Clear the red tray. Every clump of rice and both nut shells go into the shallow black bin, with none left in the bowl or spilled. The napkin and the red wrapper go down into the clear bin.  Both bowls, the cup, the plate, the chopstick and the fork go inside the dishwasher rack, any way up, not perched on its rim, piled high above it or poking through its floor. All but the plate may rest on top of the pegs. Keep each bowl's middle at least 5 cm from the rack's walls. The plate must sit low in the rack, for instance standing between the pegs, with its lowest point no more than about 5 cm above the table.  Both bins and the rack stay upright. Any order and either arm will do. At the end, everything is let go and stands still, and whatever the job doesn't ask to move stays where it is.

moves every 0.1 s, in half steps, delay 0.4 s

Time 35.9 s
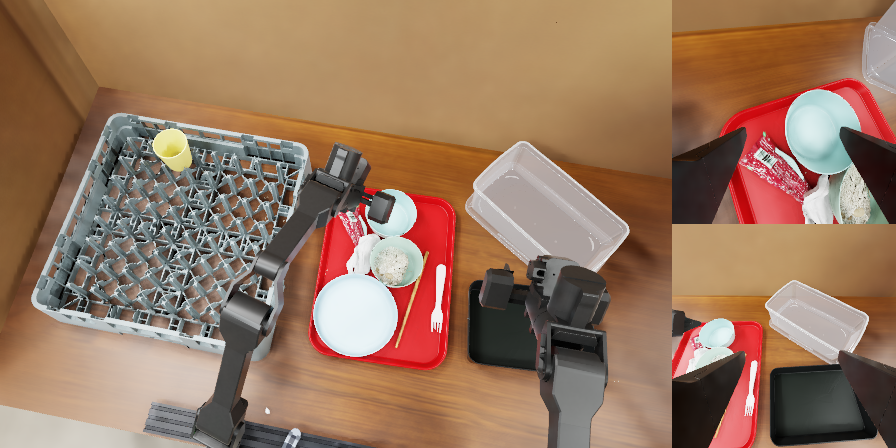C567 R585713321514565575598500482086 L518765382544580541584480450085

L505524503500502500460
L507530503500500500462
L504522501500500500484
L504520501500500500505
L506526501
L505530503
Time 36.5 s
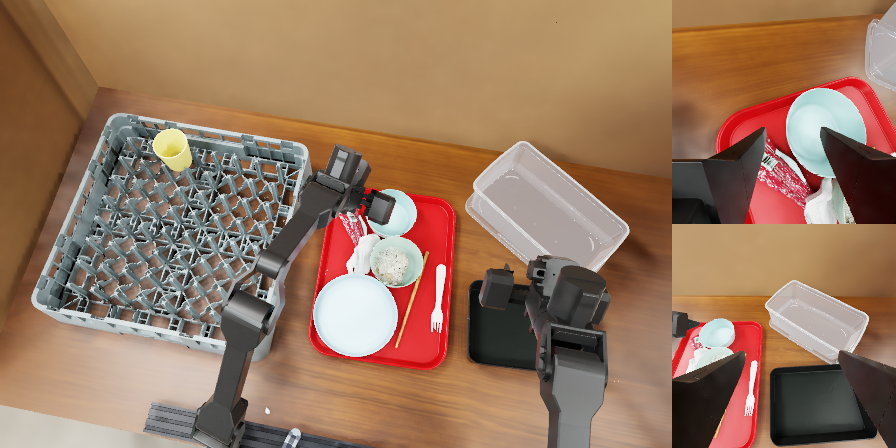C567 R585713321514565575598500482086 L519768382544580541584479450039

L505520503
L505520505
L507522507
L508528509
L505518505
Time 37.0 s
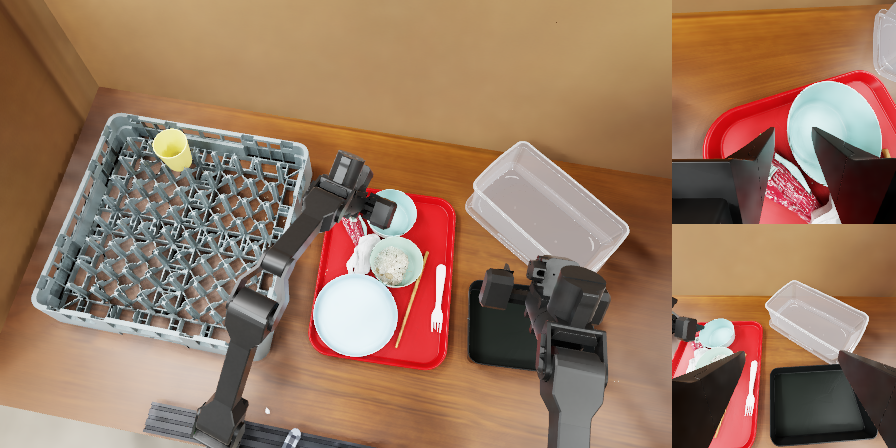C567 R585713321514565575598500482086 L520774383544580541584479449033

L505514505
L507518505
L505514503500500500466
L502508500500500500466
L500500502502500500481
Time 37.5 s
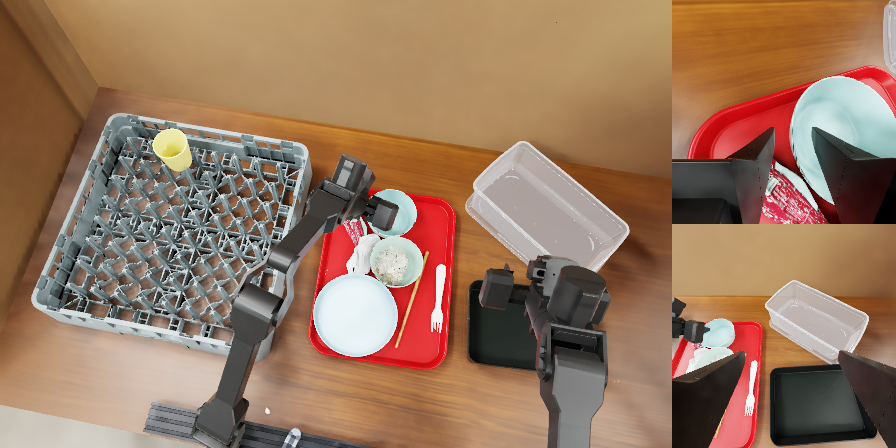C567 R585713321514565575598500482086 L521779384544580541584479449033

hold
hold
hold
L496478499
L494450499
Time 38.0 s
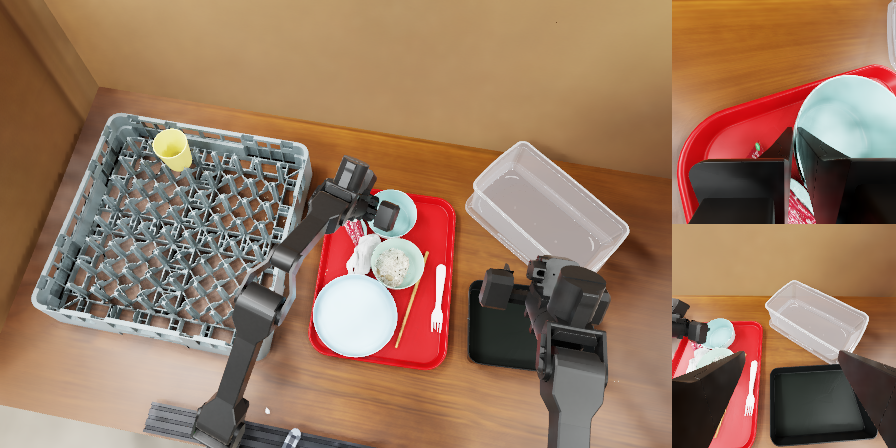C567 R585713321514565575598500482086 L522781385544579541584480449002

L483424506505496497497
L470412512511492494497
L456408515515488493497
L448404517519486492497
L446402517519486492497
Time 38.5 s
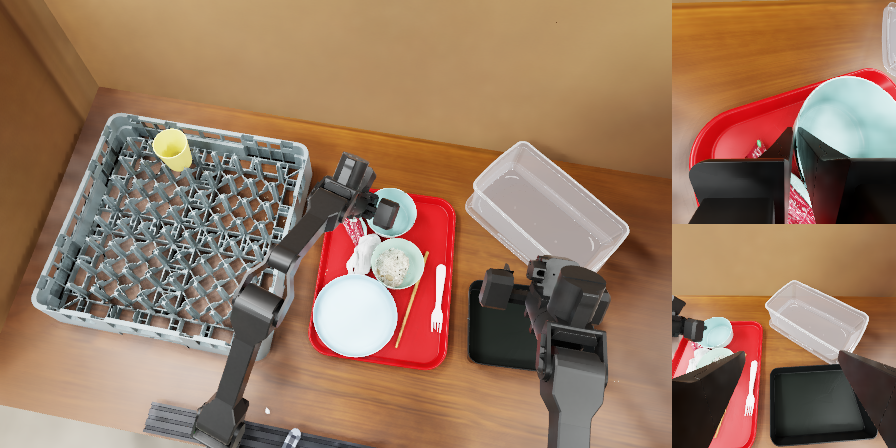C567 R585713321514565575598500482086 L521775384544580541584480450002

L444402517518486490497
L442402518516486491497
L444402515516486491497
L444400517519486492497
L444400517519484492497
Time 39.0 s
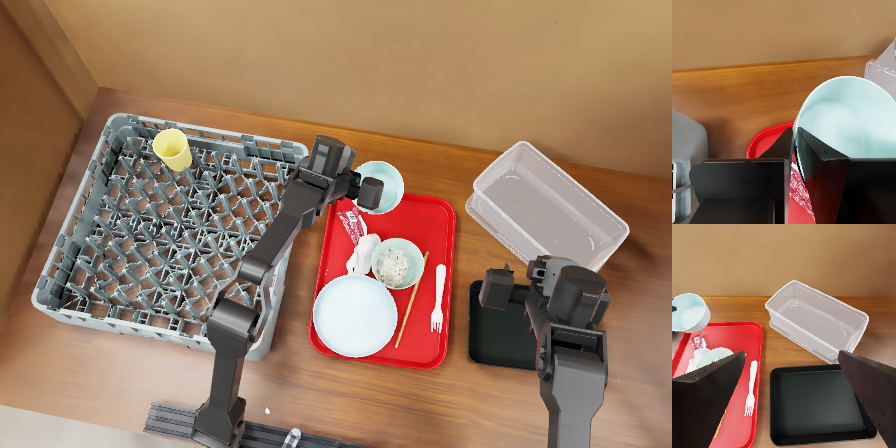C567 R585713321514565575598500482086 L510752388544570556588481456002

L446400517519486492497
L444402517518486490497
L454418514515488493497
L463432510513490493497
L482464504507496496497
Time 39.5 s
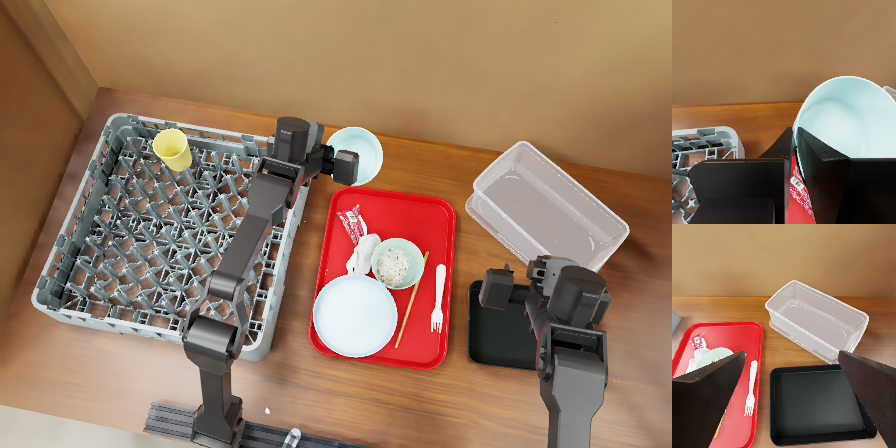C567 R585713321514565575598500482086 L496728393540558571591480464002

L492486502
hold
hold
hold
hold
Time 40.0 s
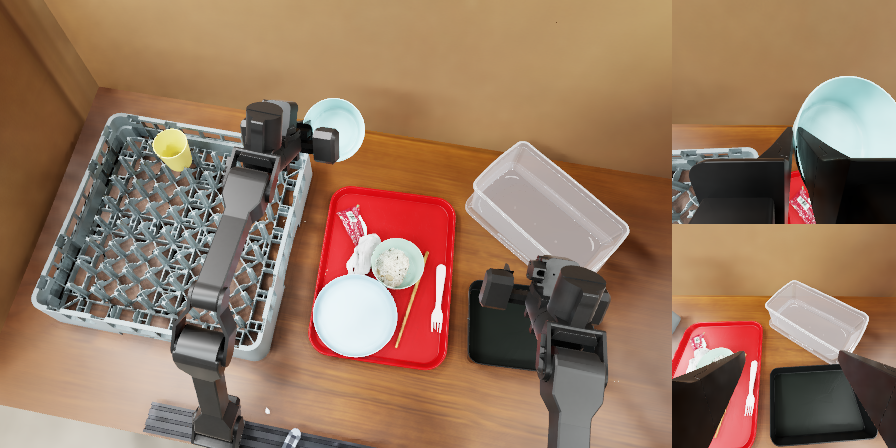C567 R585713321514565575598500482086 L487713396537548579593479470002

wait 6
L486504503498496500497
L445516509494486499497
L387530517487472498497
L331546514481456498497
L290552502479446496497
L258562482474438493497
L242566455474432491497
L238568425474428491497
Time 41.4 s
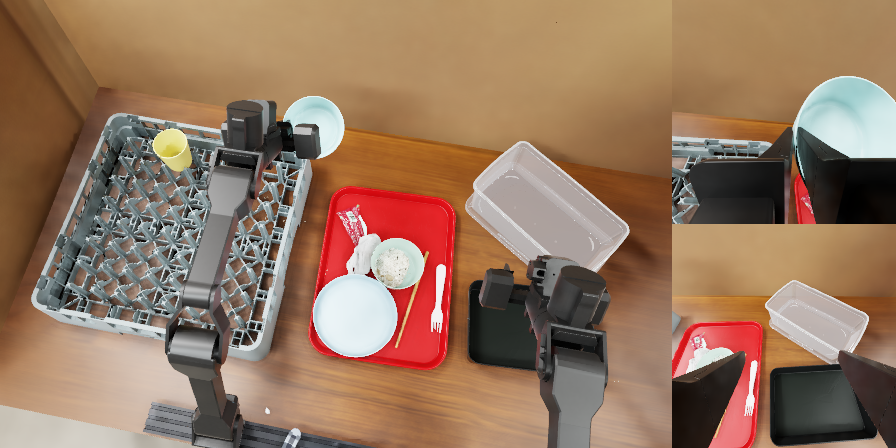C567 R585713321514565575598500482086 L472717398527552581596477483002

L250566396475428489497
L270562373477430488497
L300558361479432486497
L339550363481440488497
L377538376485450489497
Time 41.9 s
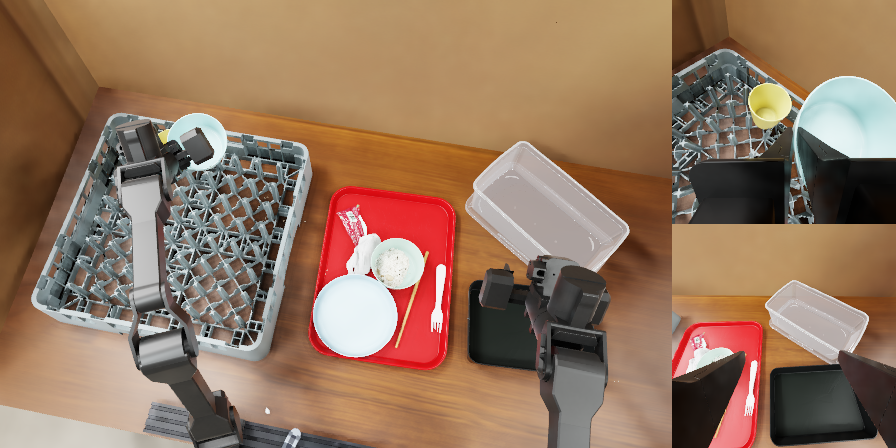C567 R585713321514565575598500482086 L411732387487569571587474542002

L415528401488464492497
L451516439495478495497
L483506475498490498497
L497502495
hold
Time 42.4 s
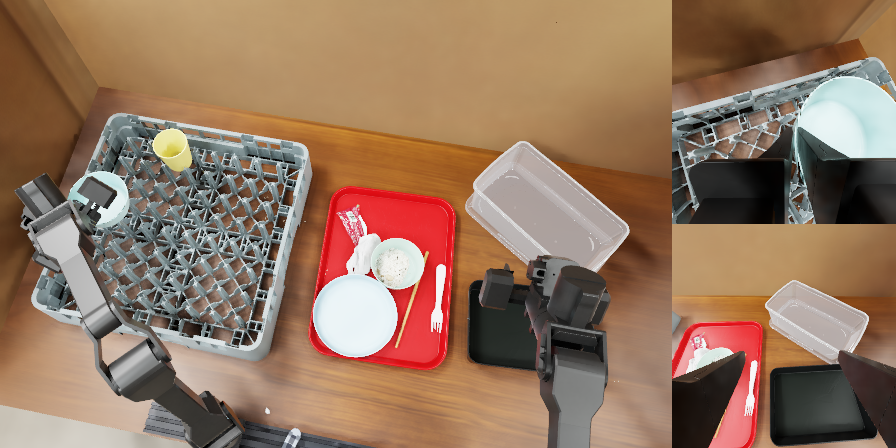C567 R585713321514565575598500482086 L369744355464581545552477583002

hold
hold
hold
hold
hold
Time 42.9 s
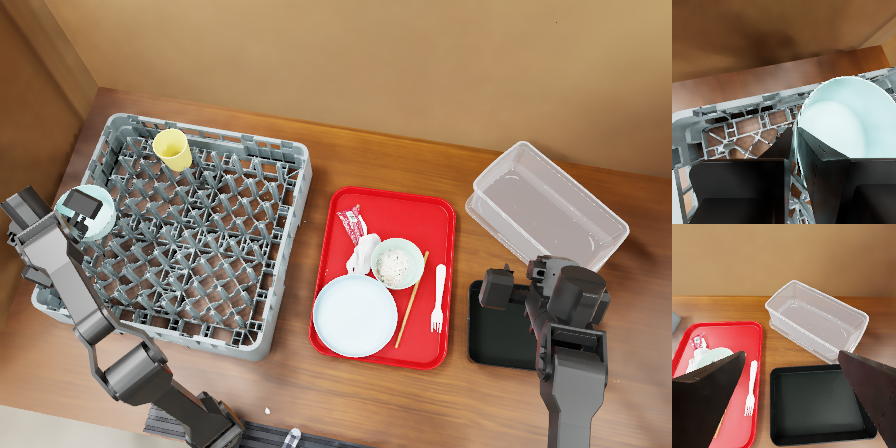C567 R585713321514565575598500482086 L365745350462583541546478586002

L500512500
L500524500
L500528500
L500528498
L500530500
L500528500
L500528500
L500530500
L500520500
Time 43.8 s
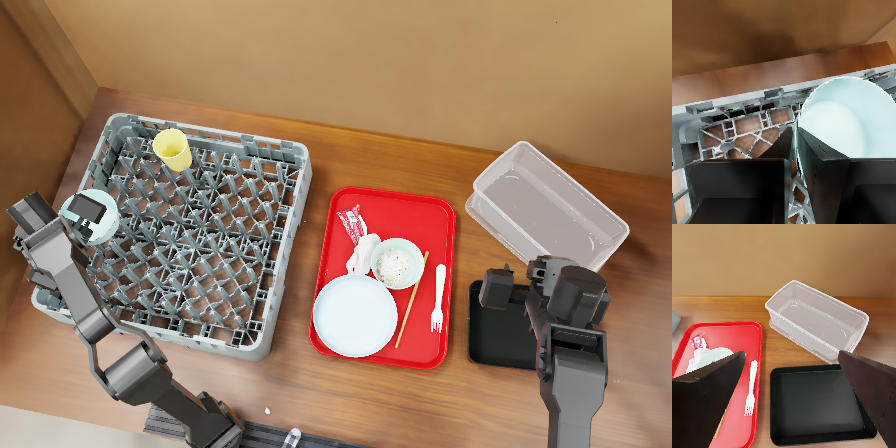C567 R585713321514565575598500482086 L365751349462583541545478586002

L500514500
L500512500
L500510500502500498525
L500506500502500498525
L498502500500500500521
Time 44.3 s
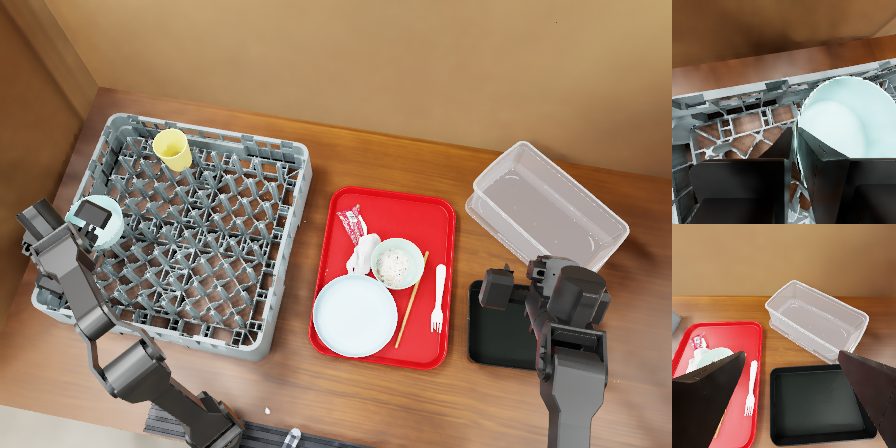C567 R585713321514565575598500482086 L365757349462583541545478586002

hold
L502476500
L502450498
L500422500505500503521
L500410500507500507521
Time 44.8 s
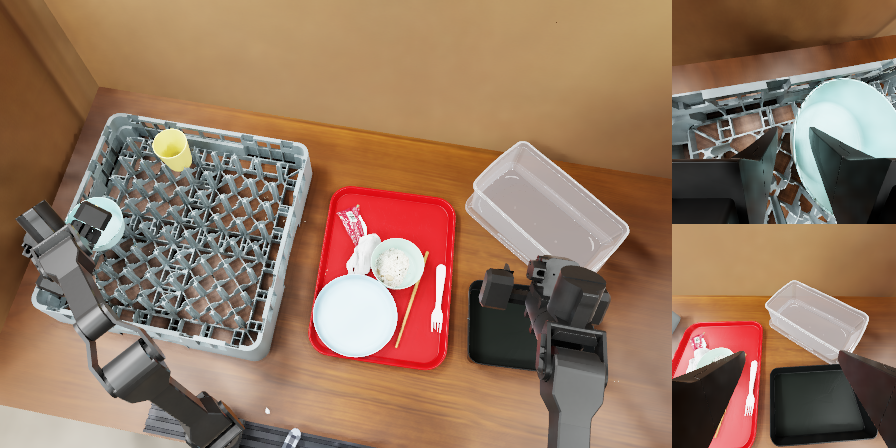C567 R585713321514565575598500482086 L365758349462583541545477586028

L500398500515500511511
L500392498517500515500
L502394500518500517500
L502396500518500517500
L502414500515500513500
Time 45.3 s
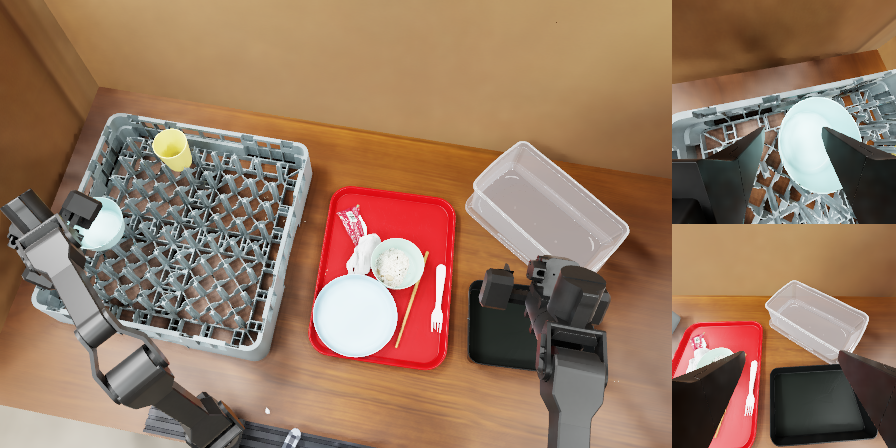C567 R585713321514565575598500482086 L365743349460580544546476586051

L500430498512500510500
L500464500507500505500
L500488500
hold
hold
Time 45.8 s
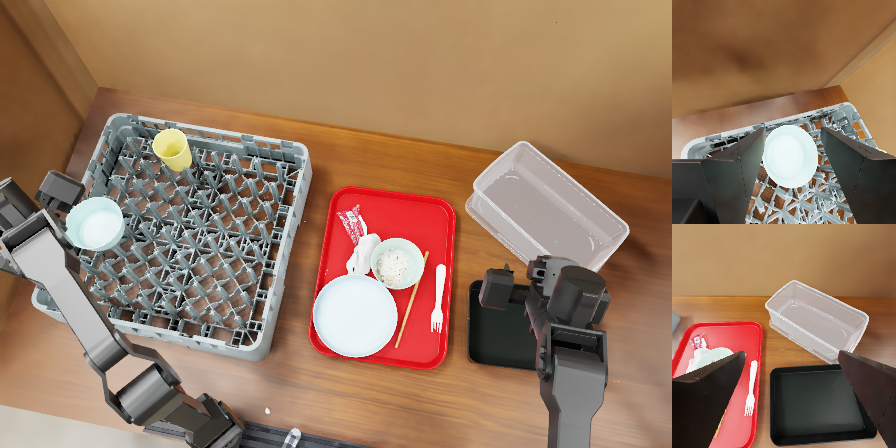C567 R585713321514565575598500482086 L365718350450567555549470582050

R497504507
R490520520500500502500
R482542540499498506500
R469562557500498508500
R456578566500498510500
R443596569500498512500
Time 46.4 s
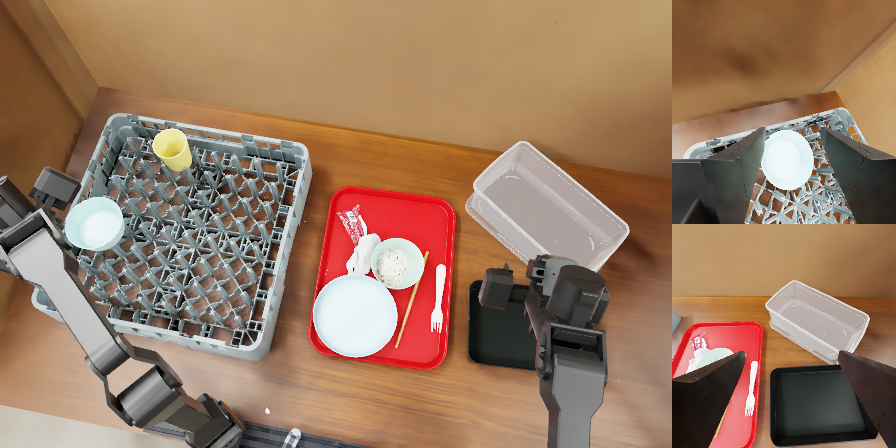C567 R584714322513565575598500482086 L365715349449565556550469581050

R433608563500498512500
R425616552500498512500
R418618539498498513500
R421614524498498513500
R424606509498498513500
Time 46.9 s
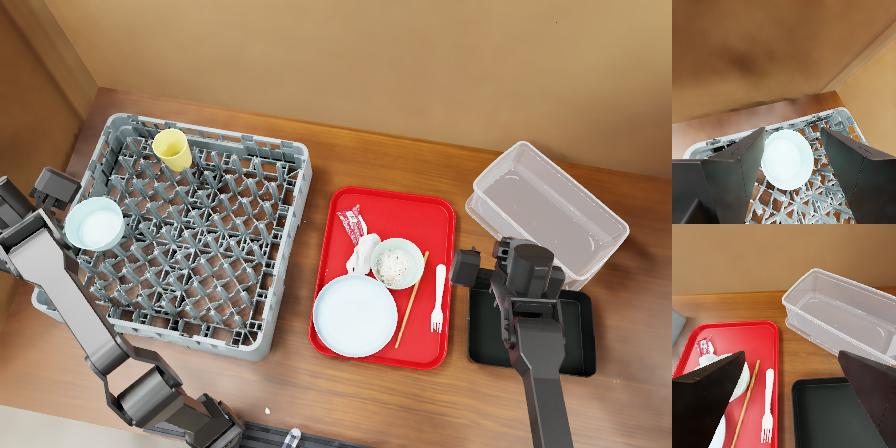C567 R574732337507566575598508484086 L365715349449565556550469581050

R434592499500498512500
R445576493500498510500
R459558490499498506500
R478532492
R493514495
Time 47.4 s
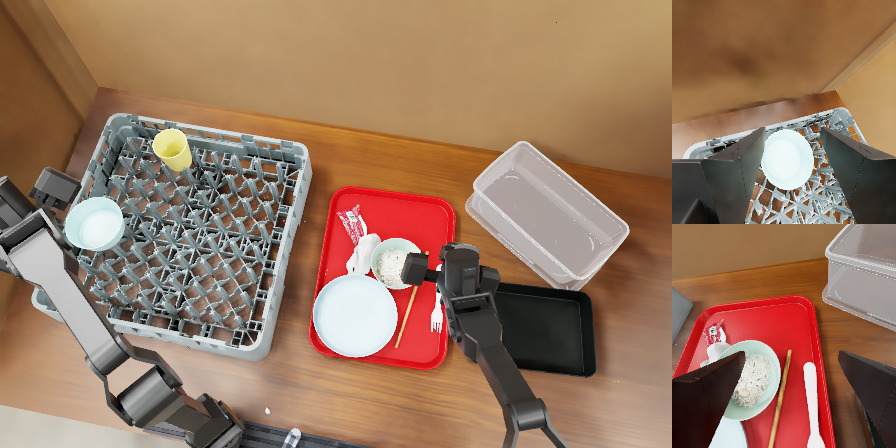C567 R555760343499567574597518485086 L365715349449565556550469581050

hold
hold
hold
hold
R503510504500502500460
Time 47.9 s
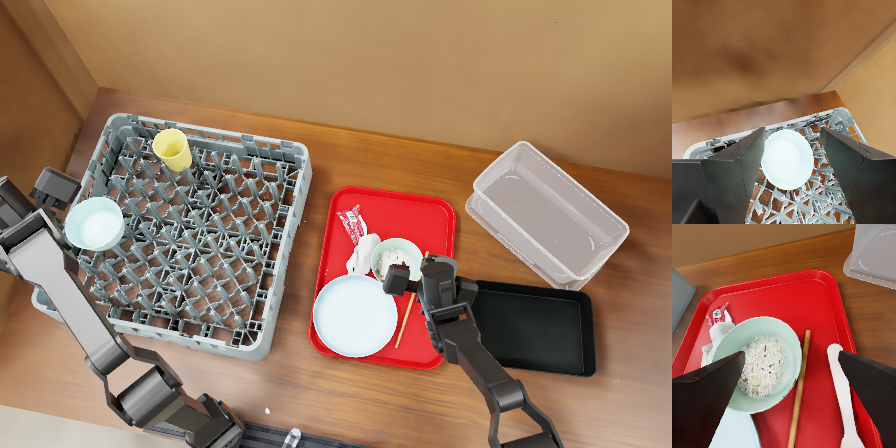C567 R548770342495567574597522486086 L365715349449565556550469581050

R505522505500502500460
R507530507500502500462
R505520505500502500483
R502520508500500500505
R500522510
R501526514
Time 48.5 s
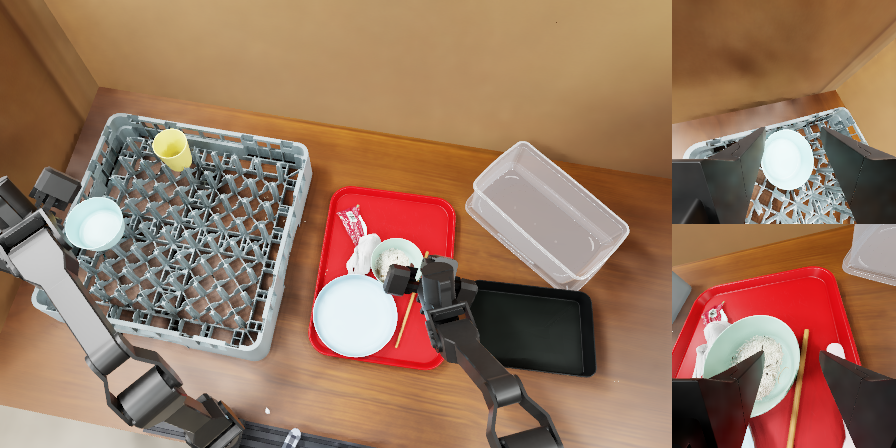C567 R548773342496567574597522485039 L365715349449565556550469581050

R500516510
R500516508
R500520508
R498514509500500500466
R499506504500500500466
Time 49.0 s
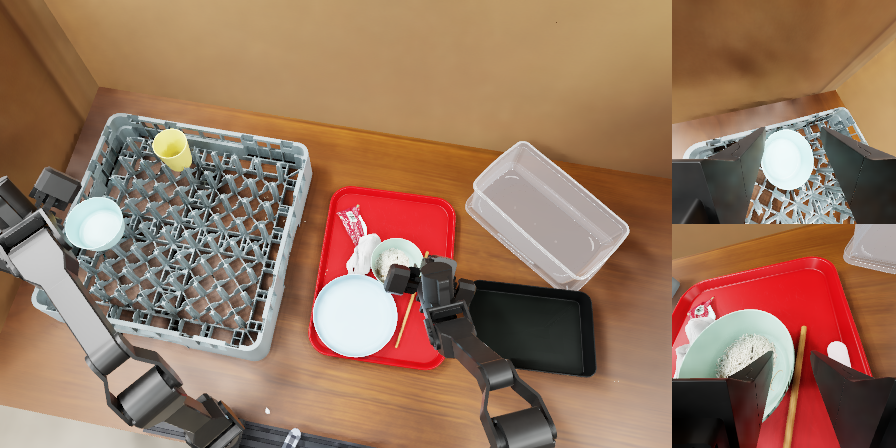C567 R549779344497567574596522485034 L365715349449565556550469581050

R500500502500500500481
hold
hold
hold
R502480500
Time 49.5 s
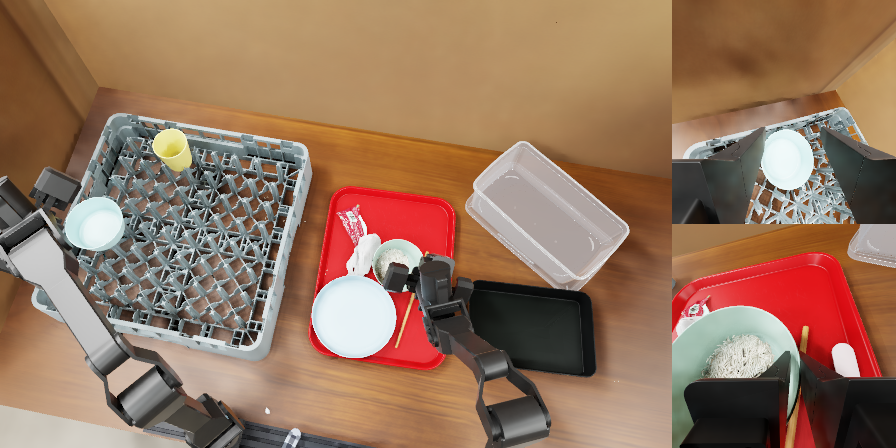C567 R549781346497567575596522485004 L365715349449565556550469581050

R504458499
R520440500504502499496
R537434501507504496496
R545446501507504496497
R545458501507504496497
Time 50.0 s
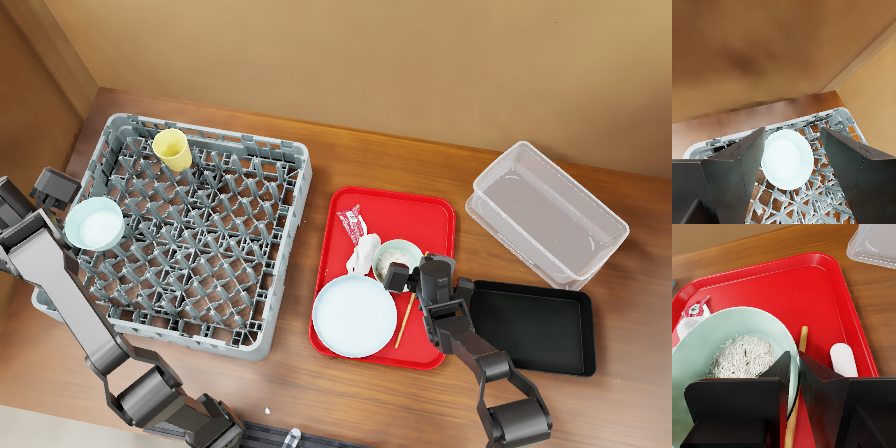C567 R549780346497567574596522484004 L365715349449565556550469581050

R527476501
R510490500
hold
hold
hold
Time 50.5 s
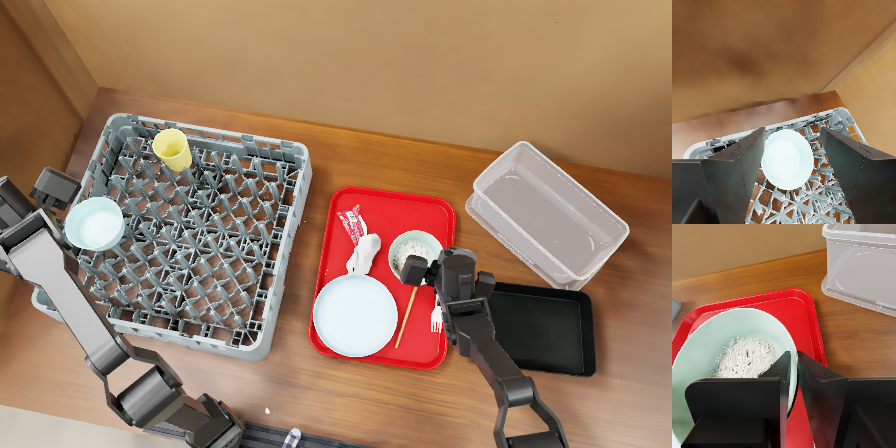C567 R558767346501564577596520483003 L365715349449565556550469581050

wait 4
R512496500502502498497
R548490496505504495497
R596476493512510489497
R638468478517516482497
R661460461521520475497
R673456438523522471497
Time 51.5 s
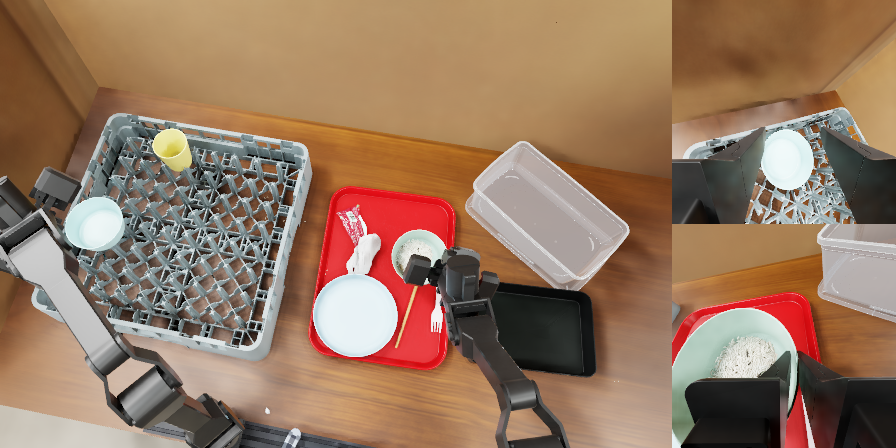C567 R560766346502563578596519482003 L365715349449565556550469581050

R672454420521524465497
R658456405517526462497
R633460401513524463497
R606466407507522466497
R574474424505518473497
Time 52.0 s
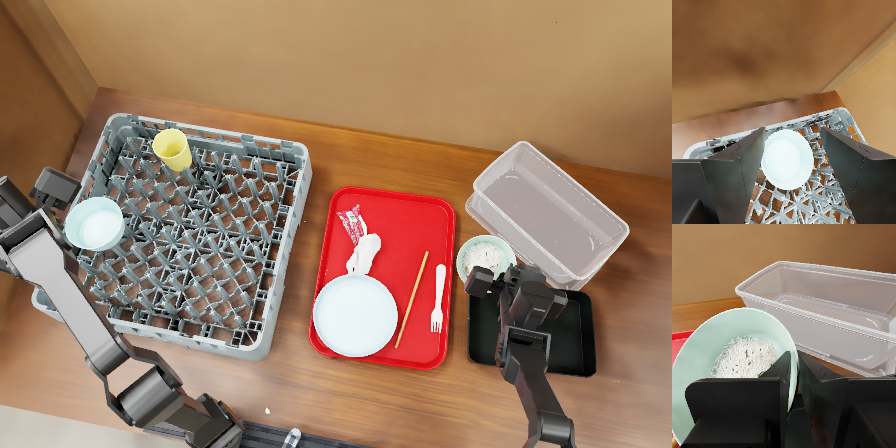C567 R597757337525547585595506469003 L365715349449565556550469581050

R541484451503510483497
R516494480500504492497
R504498497
hold
hold
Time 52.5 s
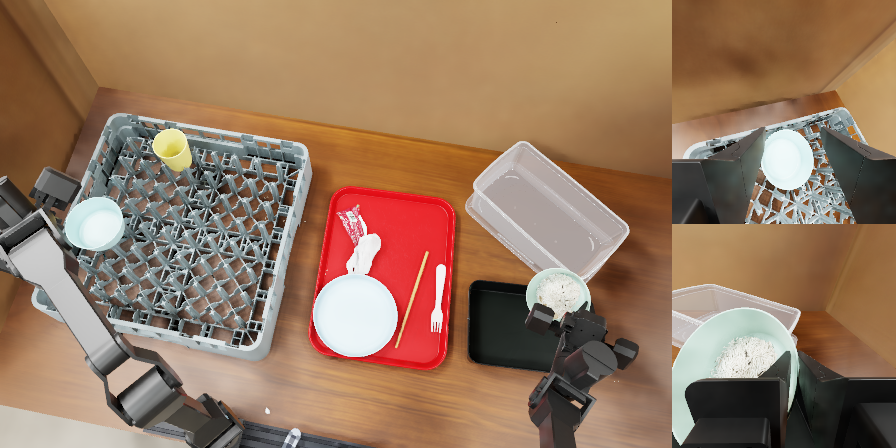C567 R624749315550529581586483452003 L365715349449565556550469581050

hold
hold
hold
hold
hold
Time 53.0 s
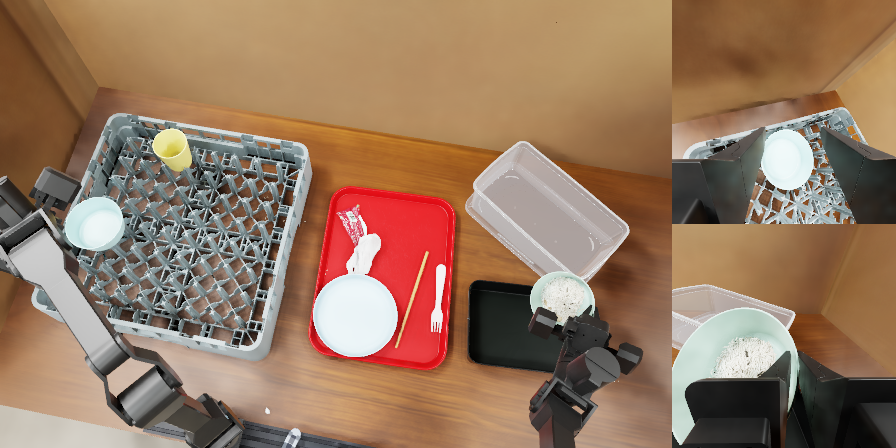C567 R625748314551528581586482452003 L365715349449565556550469581050

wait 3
R506512499500502502497
R510522498
R510524498502504502497
R510522498496502493497
R508524498491498484497
R506520499483494475497
R502514500479490469497
R500510500479490468497
R498512500477490468497
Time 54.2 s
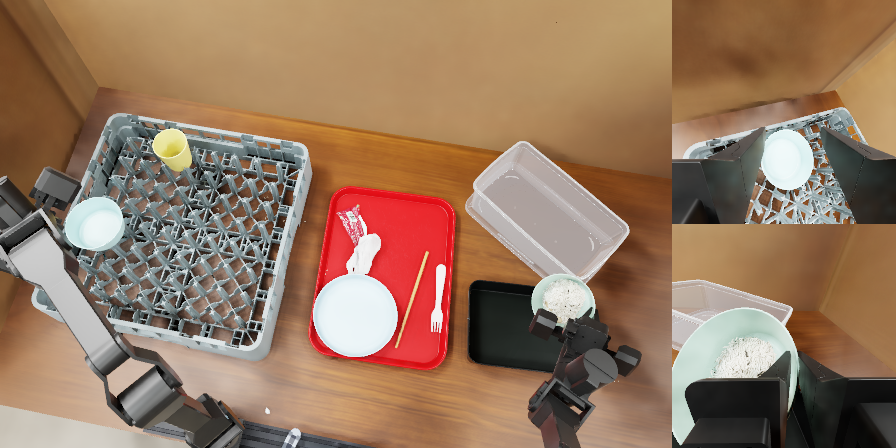C567 R627753314553527580585480451003 L365715349449565556550469581050

R498510500477490468497
R500510500477490468497
R500512500479490466497
R498512500479490468497
R498510500477490468497
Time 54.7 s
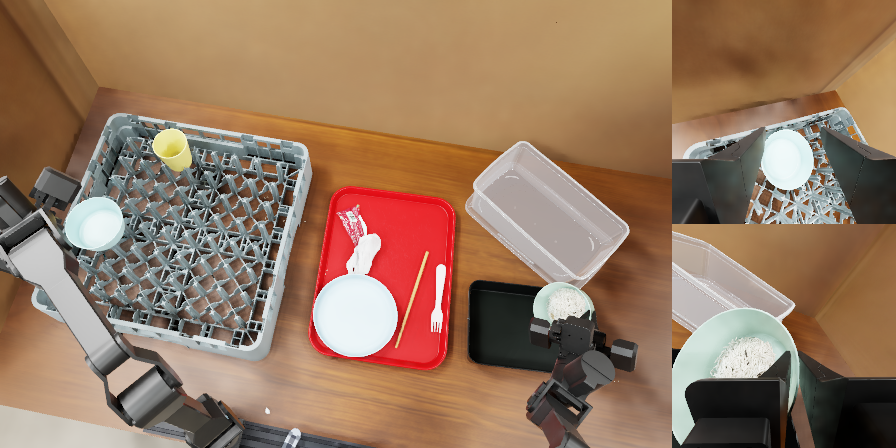C567 R628756314553527580579450464003 L365715349449565556550469581050

R496506501477488468497
R488504502479488468497
R479500506479486468497
R475496507479486468497
R473494508479484468497
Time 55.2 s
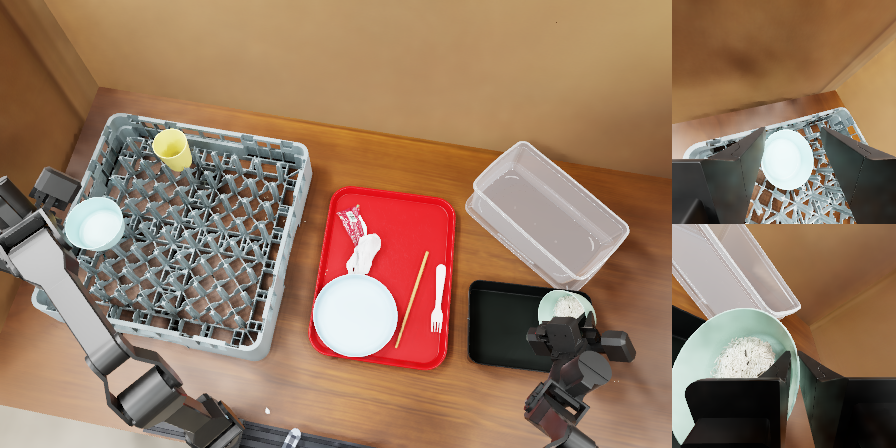C567 R628759314553527580564425483003 L365715349449565556550469581050

R473492510481484467497
R473494510481486467497
R473498506481486467497
R474500503481486467497
R474502501481486467497
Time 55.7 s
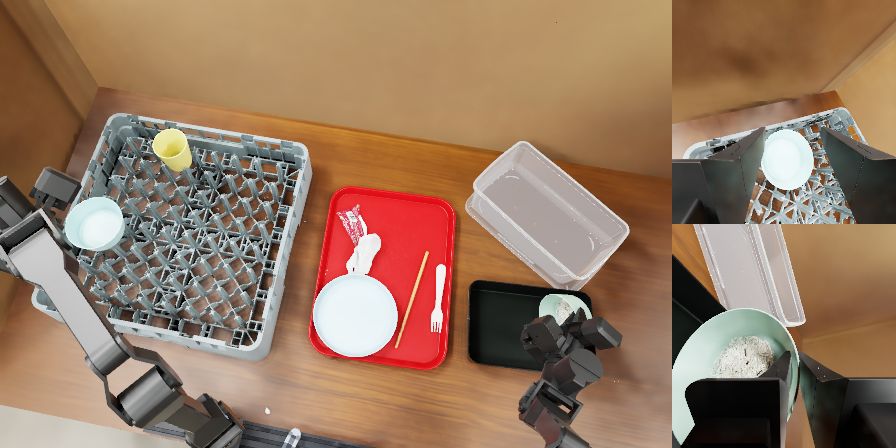C567 R623758315550527583541409505003 L365715349449565556550469581050

R472502502481484467497
R473506499481486467497
R473506499483486467497
R474504501483486467497
R476500501483486467497
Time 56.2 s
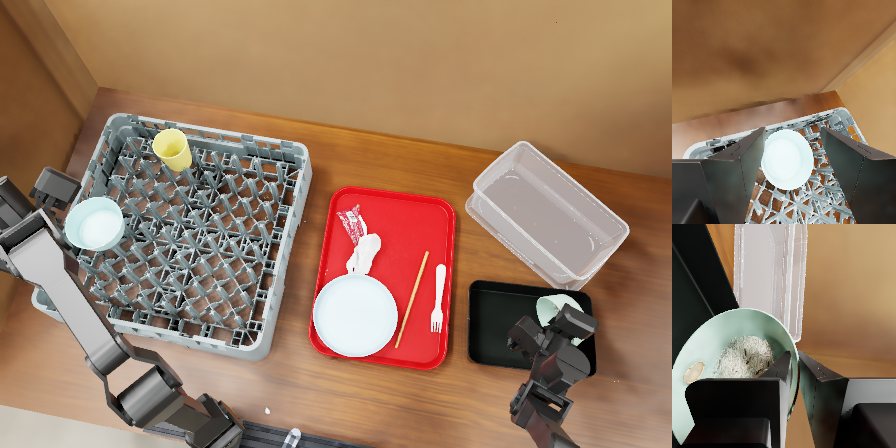C567 R616757317546527585512404524003 L365715349449565556550469581050

R479502498483486467497
R481504496483486465497
R483504495483486465497
R482504493483488465497
R482504493485488464497
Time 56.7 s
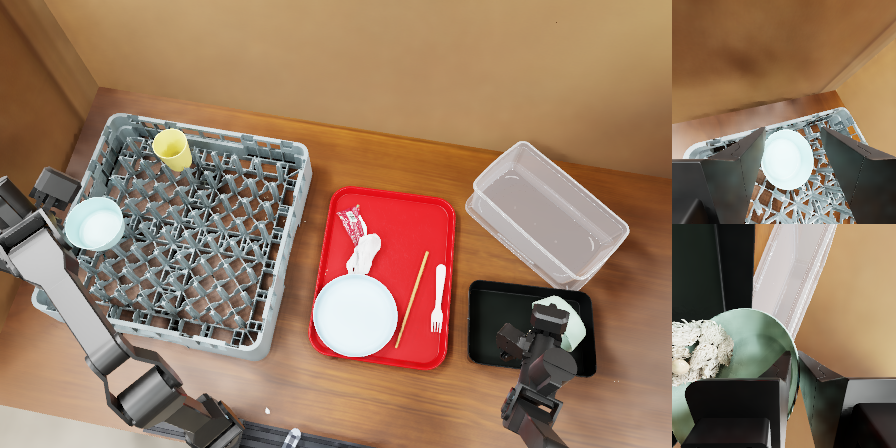C567 R610758317542527587481409537003 L365715349449565556550469581050

R482504493485488464497
R484502493483488465497
R483502495483488467497
R485504495485488468497
R485504495486488472497
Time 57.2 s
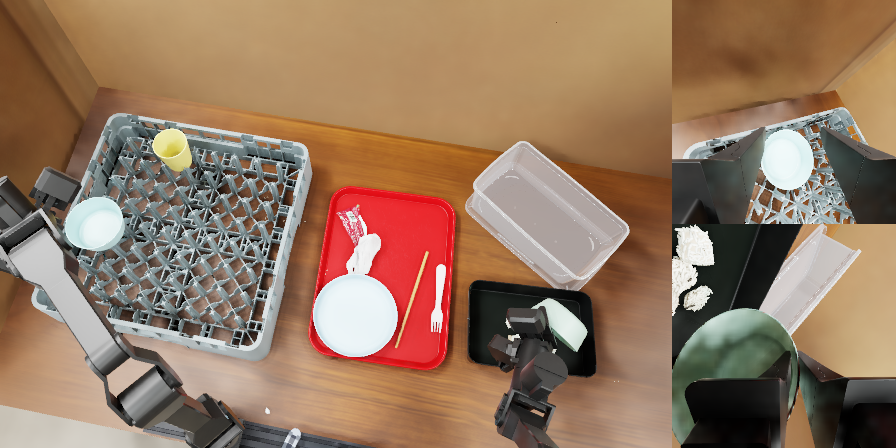C567 R606759316539527588450426545003 L365715349449565556550469581050

R491502498492494483497
R496502499497498495497
hold
hold
hold
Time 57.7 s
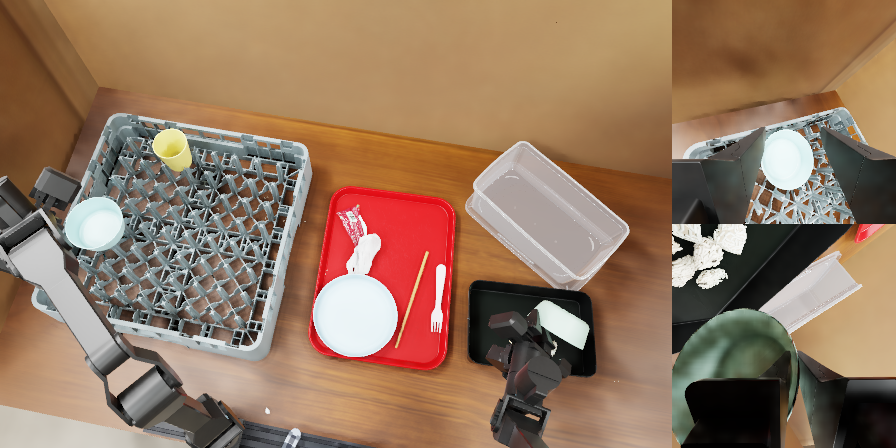C567 R602759314537527589429447546003 L365715349449565556550469581050

hold
R500486500
R502470500
R500462500
R498462500
R500476500518510539497
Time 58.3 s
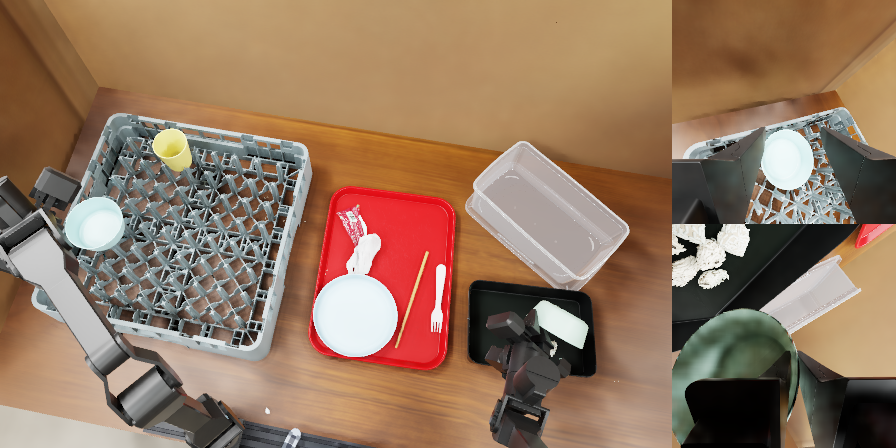C567 R602758314537527589428448546003 L365715349449565556550469581050

R502490500534522579497
R500498500543528599497
R498498502542528598497
R498498502542526598497
R500498502542526598497
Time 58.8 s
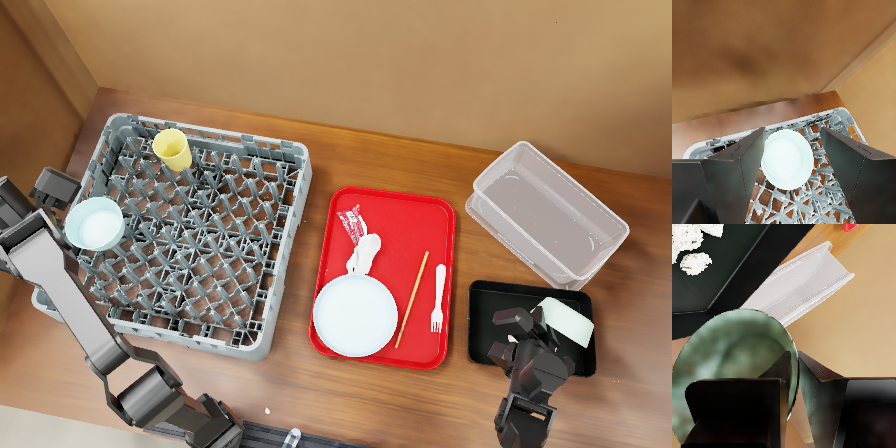C567 R602752314538527589440435546003 L365715349449565556550469581050

R502498500542528598497
R500498500542528598497
R498474502526516560497
R495448505509504523497
R484424520499494506497
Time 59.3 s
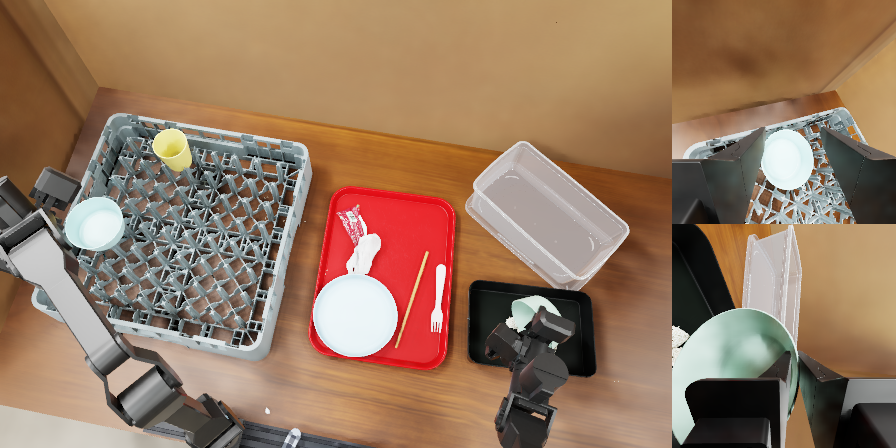C567 R602752314538527588524405519003 L365715349449565556550469581050

R473414530500492510497
R467408537501490514497
R467410539499490515497
R472426534498492513497
R477440527500494510497
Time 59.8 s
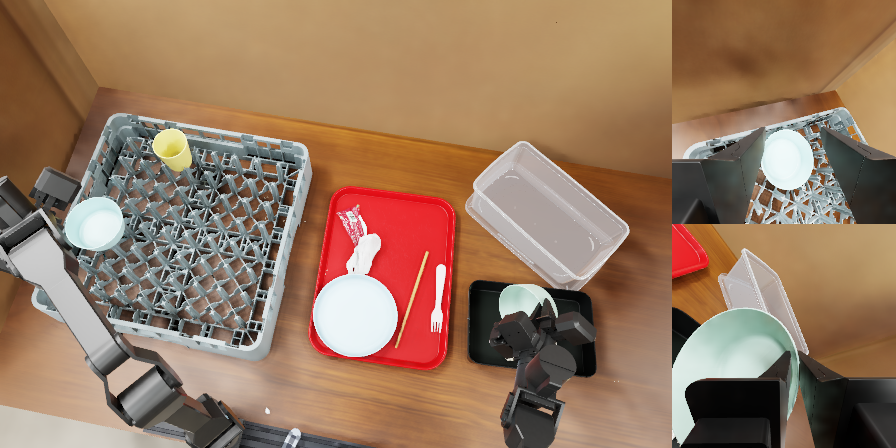C567 R600741317535529589558419503003 L365715349449565556550469581050

R488468513501496506497
R495490505
hold
hold
hold
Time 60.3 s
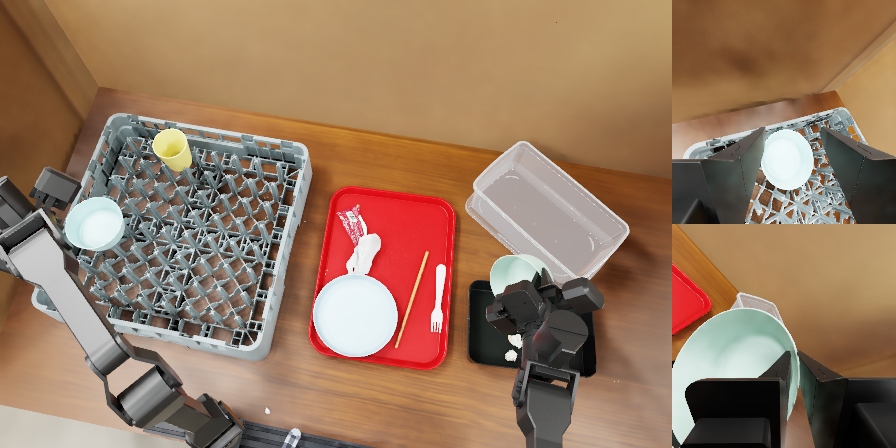C567 R593723325527532591566425507003 L365715349449565556550469581050

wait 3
R493500506498500502497
R477498519498496509497
R451496541498490519497
R424494558495484527497
R396494572491480535497
R367500580486478540497
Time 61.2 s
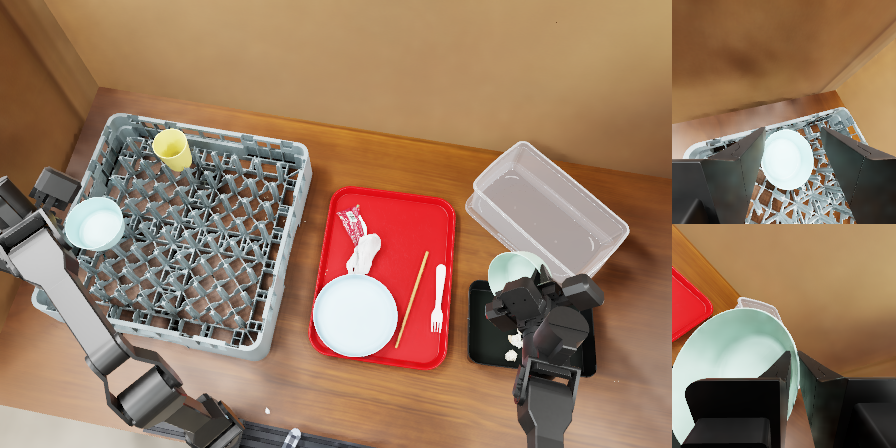C567 R592722326525533591567426509003 L365715349449565556550469581050

R337508580483476544497
R313514573477478546497
R289524557472478544497
R271536537468478541497
R258546513463480538497
